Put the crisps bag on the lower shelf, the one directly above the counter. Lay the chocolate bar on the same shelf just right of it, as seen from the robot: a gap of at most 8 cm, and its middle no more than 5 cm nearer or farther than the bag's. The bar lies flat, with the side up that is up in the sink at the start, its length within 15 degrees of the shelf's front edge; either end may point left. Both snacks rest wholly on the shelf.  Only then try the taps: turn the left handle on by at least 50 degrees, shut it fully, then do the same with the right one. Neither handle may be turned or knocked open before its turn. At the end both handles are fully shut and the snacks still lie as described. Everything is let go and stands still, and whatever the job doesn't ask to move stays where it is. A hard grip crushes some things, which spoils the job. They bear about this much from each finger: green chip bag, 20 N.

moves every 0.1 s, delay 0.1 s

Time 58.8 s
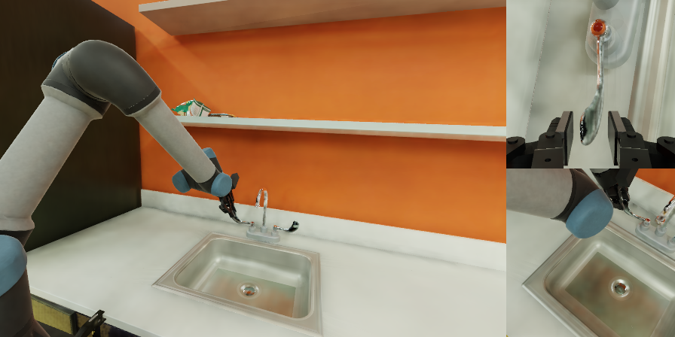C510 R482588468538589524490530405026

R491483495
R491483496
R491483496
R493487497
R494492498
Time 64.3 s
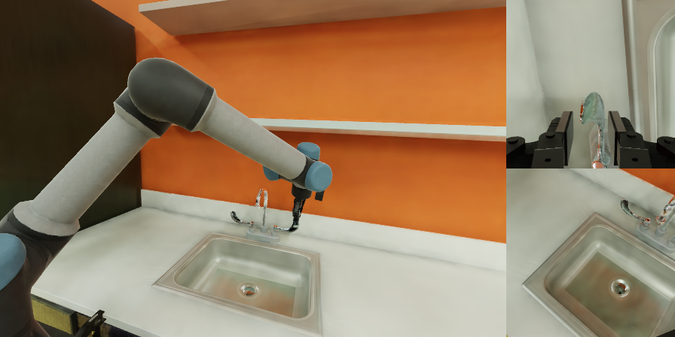C510 R548581447502594534462532413026

hold
R500504501
R500509503
R500513505
R500516506
R500518508
R499519508
R499519508
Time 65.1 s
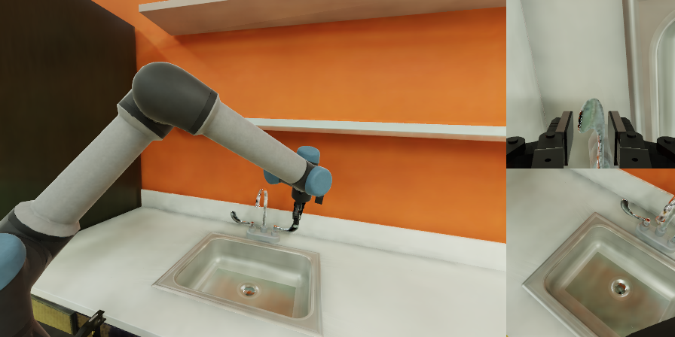C510 R548584448502594534462532413026

R499519509
R499519508
R499519508500501501500
R497515502500506503500
R494510497500512505500
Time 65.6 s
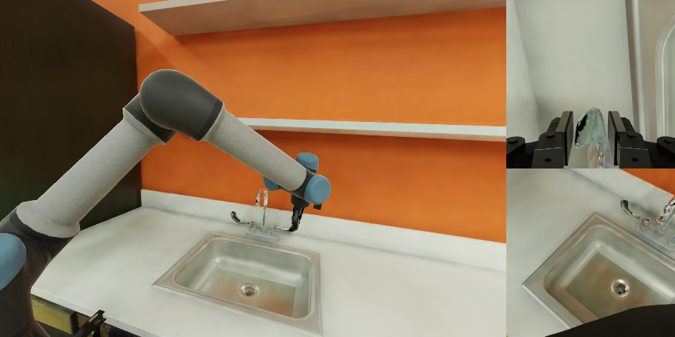C510 R548591450502594534461532413026

R492506492501517507500
R489504488501521508500
R488501486501523508500
R487499485501524509500
R486498485501525509500
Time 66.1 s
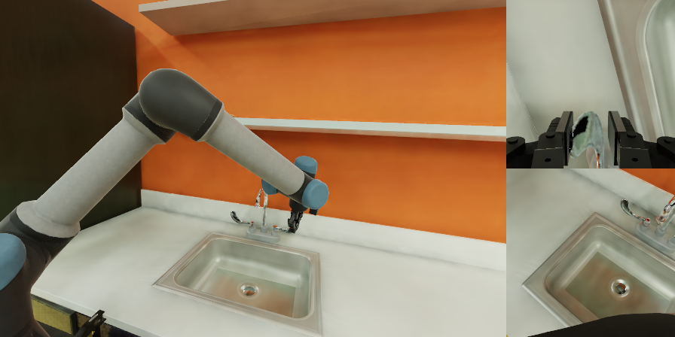C510 R546593447501594534443529423026

R485498485501525509500
R485498486501526509500
R484498487501526509500
R483498488501526509500
R483497489501525509500
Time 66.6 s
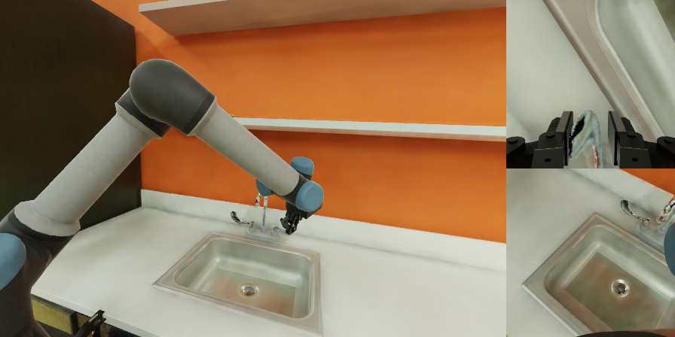C510 R542593443501594534425523439026

R486497491500520507500
R487497492500519507500
R487497493500518506500
R488497494501517506500
R488498495501516505500
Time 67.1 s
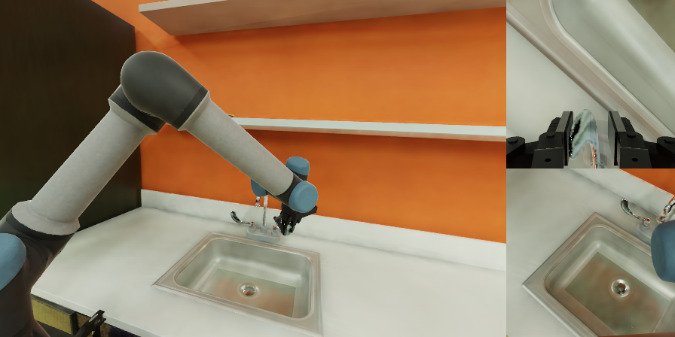C510 R538593440501594534410516458026

R488498496501515505500
R489498496501515505500
R489497497501513505500
R490497498500513504500
R491497498500511504500
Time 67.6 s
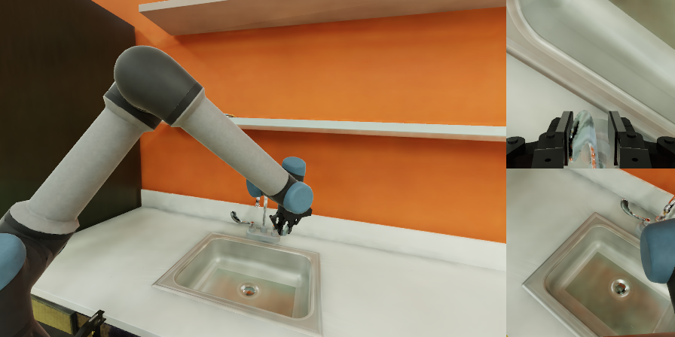C510 R535593439501594534405511472026

R491497499500511504500
R492497499500510503500
R492498500501509503500
R492498500501508502500
R493498500501506502500
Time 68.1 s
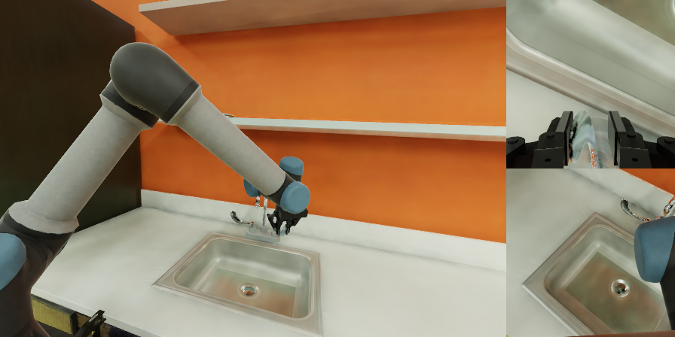C510 R533593438501594534402508483026

R493498500501505502500
R494497501500505502500
R494497501500505502500
R494497501500505502500
R493498501500506502500
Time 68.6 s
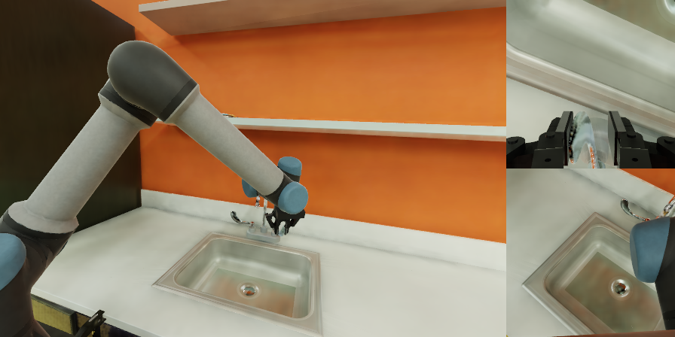C510 R531593438501594534401506488026

R493498501500506502500
R493498501501506502500
R493498501501505502500
R494498501501505502500
R494497501501505502500
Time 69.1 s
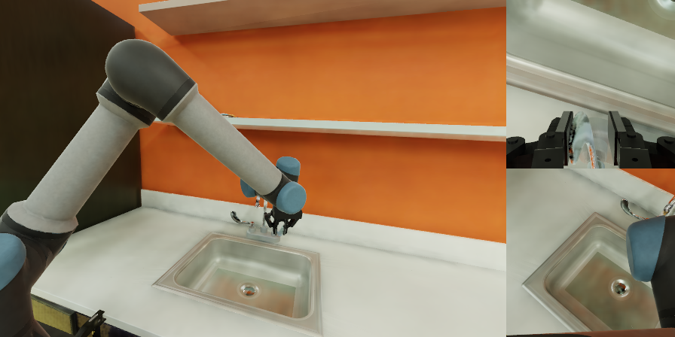C510 R530593438501594534400503494026

R495497501500504501500
R496497501
R496497502
R497498502
R497498502
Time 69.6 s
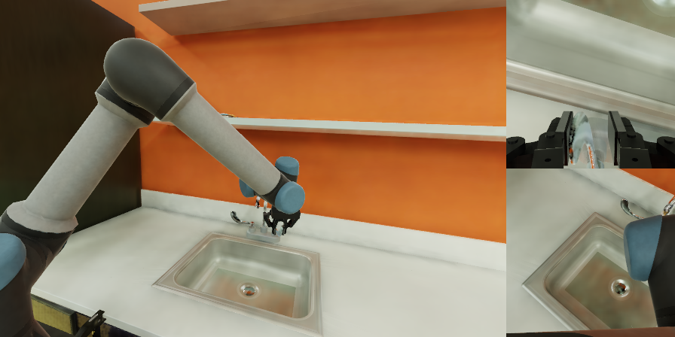C510 R529593438501594534400502498026

R498498501
R499498501
hold
hold
hold
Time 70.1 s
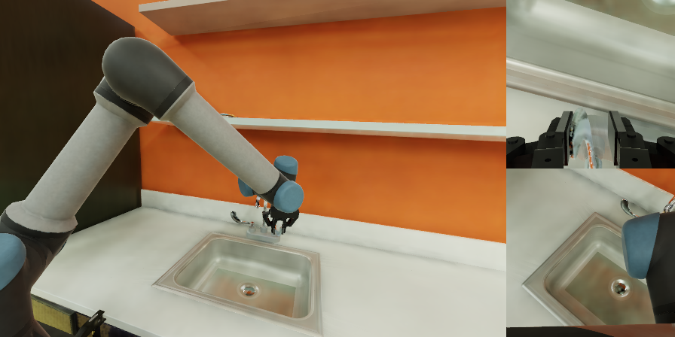C510 R529592438502594534400503498026

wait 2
R505501500500493498500
R510501500500487496500
R514501501500481493500
R518501502500477492500
R520501503500475491500
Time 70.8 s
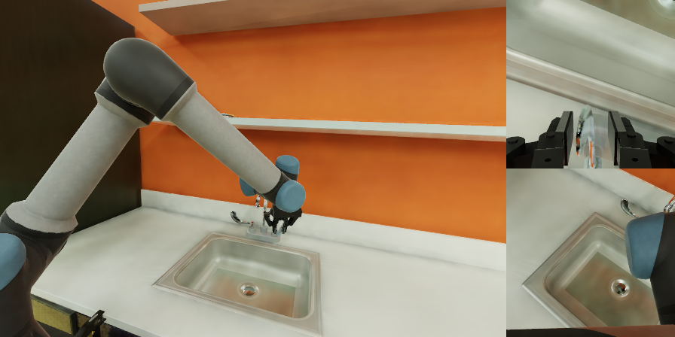C510 R530592439502594534401506489026

R521502504500474491500
R521502505499474491500
R520502506499474491500
R520502507499474491500
R520502507499475491500
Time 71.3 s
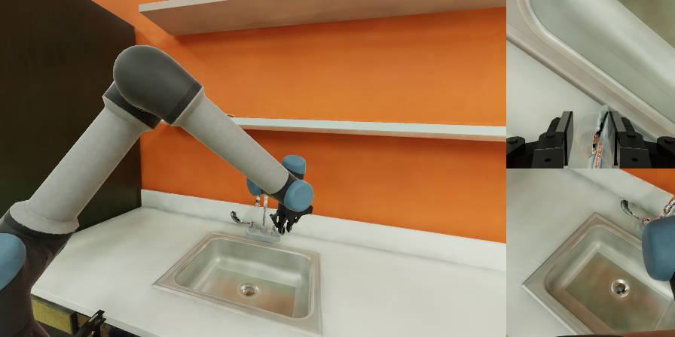C510 R536591441501594534409516461026

R519503508499475491500
R519503509499475491500
R518503511499475491500
R517503512499475491500
R516503513500475491500
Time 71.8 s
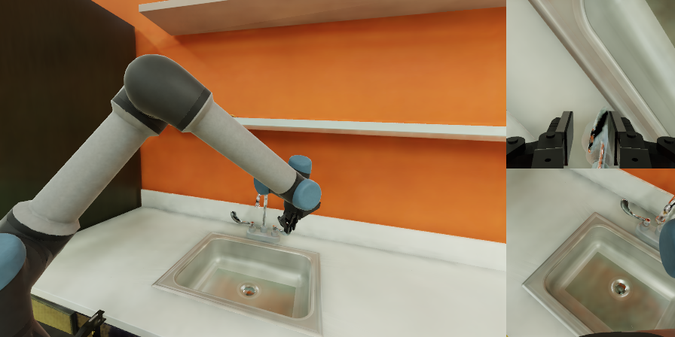C510 R542591443502594534425524438026

R515503514500475491500
R514503515500475491500
R513503516499475491500
R512502517499475491500
R511502517499475491500
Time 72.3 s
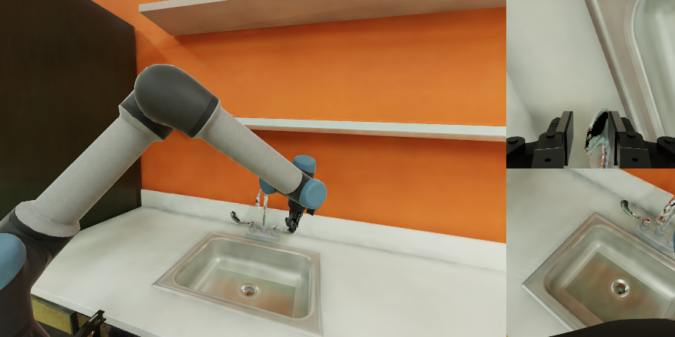C510 R546592447502594534443529423026

R510503515499478492500
R508503514499481494500
R506503511499486495500
R504503508500490497500
R503503505500493498500
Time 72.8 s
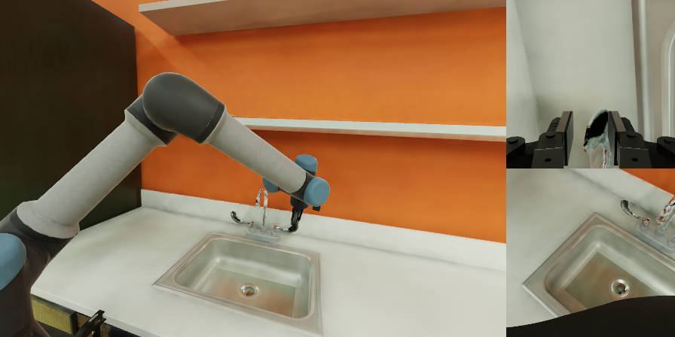C510 R548591452502594534465533412026

R502503503500495499500
R501503502
R501503502
R500501498500503501500
R499500495500508503500
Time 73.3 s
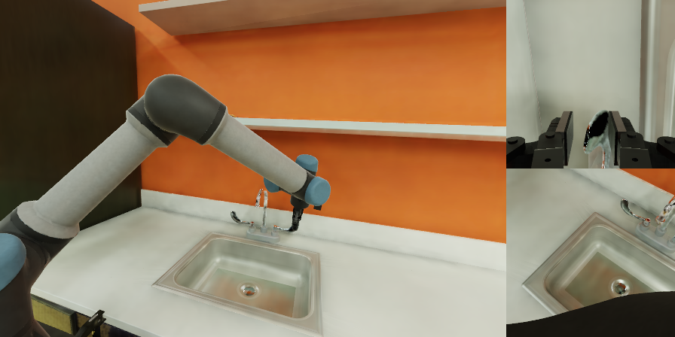C510 R548591452501594534469533411026

R499495493500508502500
R499491492500506502500
R499487492500504501500
R500484491
R500483491
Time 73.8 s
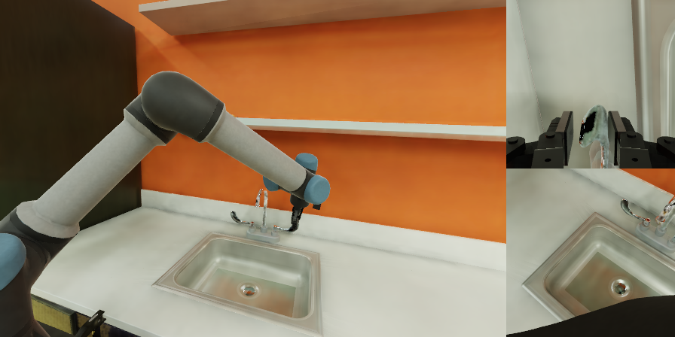C510 R548590451501594534463532413026

R501482491
R501482491
R501482492
R500482492500500500540
R500482492500500500540
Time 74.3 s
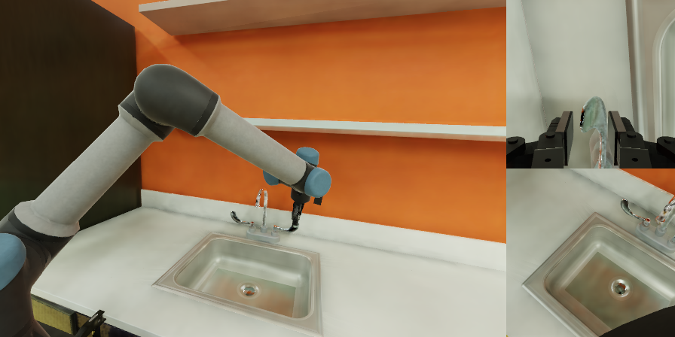C510 R548584449502594534462532413026

R500486493500500500540
R501491495500500500540
R501495496500500500540
R501498497500500500536
R501499498500501500521
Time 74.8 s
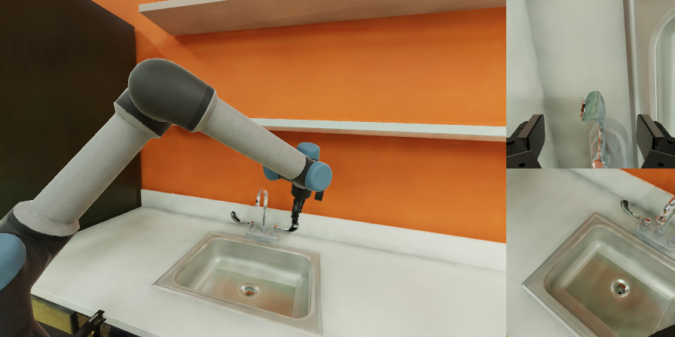C510 R548581448502594534463532413065

R501499498500501501519
R501500498500501501515
R501500499500500501506
hold
hold
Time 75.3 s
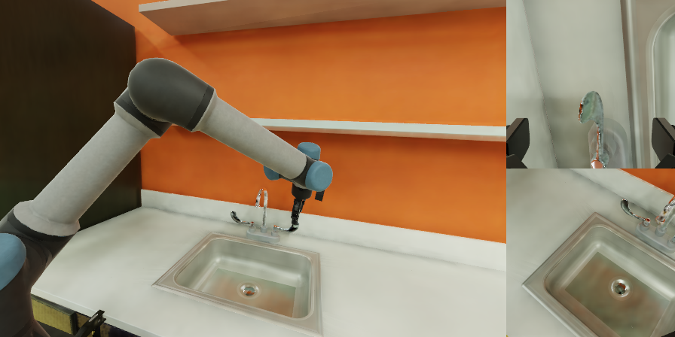C510 R548581447501594534462532413085

hold
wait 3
R499502500
R496501497
R489499489
R476497477
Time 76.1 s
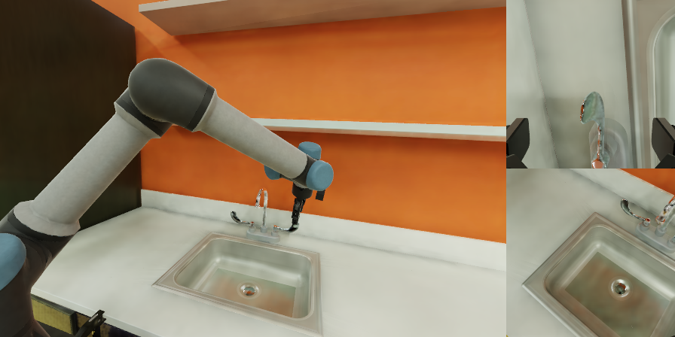C510 R548581447501594534462532413085

R461493462
R444492448
R428493437
R414495429
R403499426
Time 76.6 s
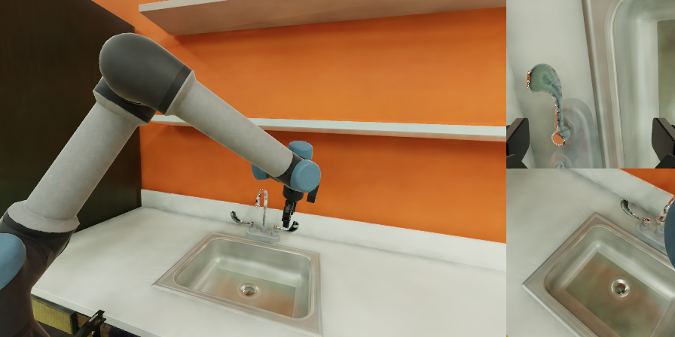C510 R533579433501594534462531413085

R397504426
R396508430
R402511437
R414512448
R434511461
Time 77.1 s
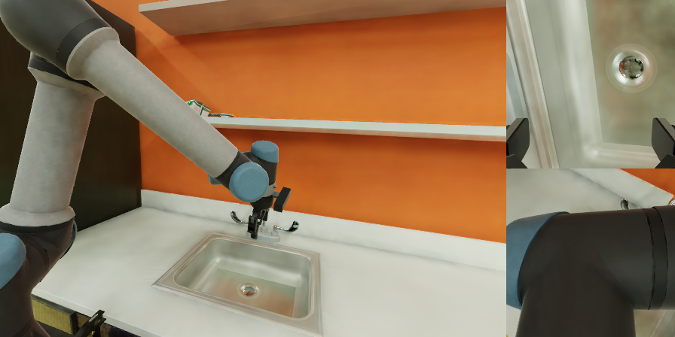C510 R504581412501594534462532413085

R456507475
R474504485
R486502492
R493500496
R497500498
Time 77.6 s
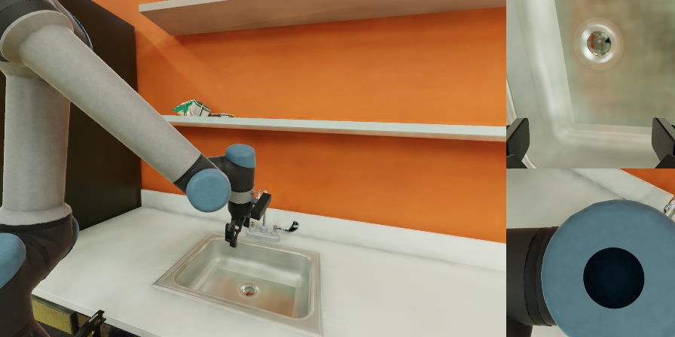C510 R493583406501594534462532413085

R498499499
hold
hold
hold
hold
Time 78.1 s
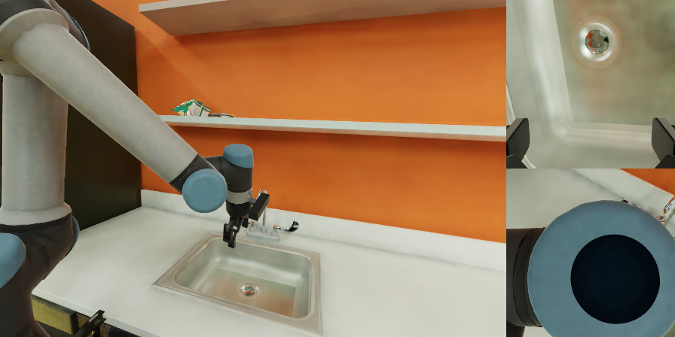C510 R493583406501594534462532413085

hold
hold
hold
hold
hold
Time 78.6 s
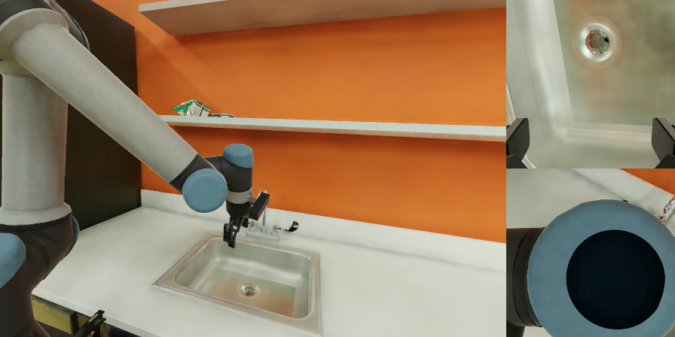C510 R493583406501594534462532413085

hold
hold
hold
hold
hold
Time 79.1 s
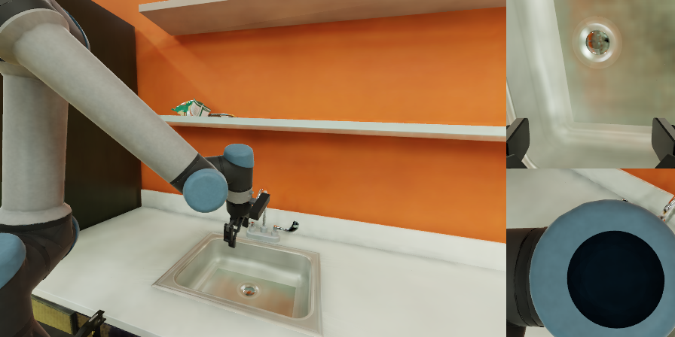C510 R493583406501594534462532413085

done
